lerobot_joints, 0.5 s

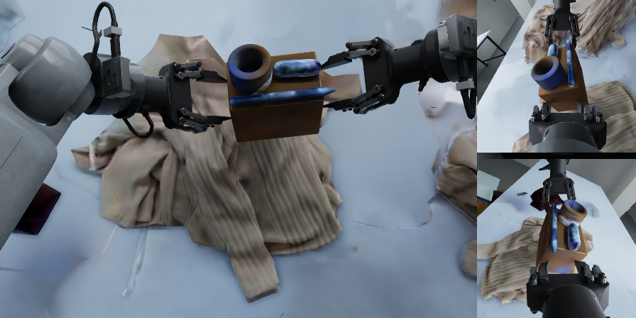R joints 21 58 -60 90 42 -21 -35, 531 155 259, 17 75 -64, 92 11 37, 59. L joints 126 13 -85 -91 -39 -7 52, 513 311 257, 35 -62 -70, -92 -10 -37, 59. Camera 150 208 855, 40 12 -91, 5 -99 -11
{"right_j1.pos": 21.0, "right_j2.pos": 57.9, "right_j3.pos": -59.7, "right_j4.pos": 90.4, "right_j5.pos": 41.9, "right_j6.pos": -20.9, "right_j7.pos": -34.8, "right_grip.pos": 66, "left_j1.pos": 125.7, "left_j2.pos": 12.9, "left_j3.pos": -84.7, "left_j4.pos": -91.0, "left_j5.pos": -38.9, "left_j6.pos": -6.9, "left_j7.pos": 51.8, "left_grip.pos": 66}

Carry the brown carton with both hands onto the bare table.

{"right_j1.pos": 18.2, "right_j2.pos": 44.9, "right_j3.pos": -59.2, "right_j4.pos": 110.3, "right_j5.pos": 42.9, "right_j6.pos": -25.3, "right_j7.pos": -27.8, "right_grip.pos": 65, "left_j1.pos": 123.7, "left_j2.pos": 2.8, "left_j3.pos": -84.4, "left_j4.pos": -108.9, "left_j5.pos": -33.6, "left_j6.pos": 0.1, "left_j7.pos": 49.5, "left_grip.pos": 65}
